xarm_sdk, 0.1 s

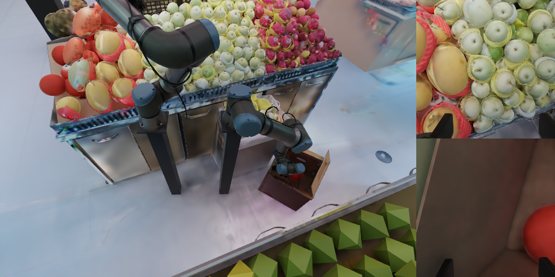R 24 -683 328, 35 24 -91, -42 -83 -38, 87. L 367 296 1469, 47 1 -88, 1 -100 0, 88. Camera -745 -70 1891, 59 -1 -80, -1 -100 0
right.set_servo_cartesian([24.0, -683.1, 328.4, -157.4, -10.9, -31.3])
right.set_gripper_position(844)
left.set_servo_cartesian([367.4, 295.9, 1468.5, -179.9, -28.2, 0.8])
left.set_gripper_position(850)

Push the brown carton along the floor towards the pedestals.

right.set_servo_cartesian([36.7, -666.6, 326.1, -156.7, -10.8, -33.6])
right.set_gripper_position(850)
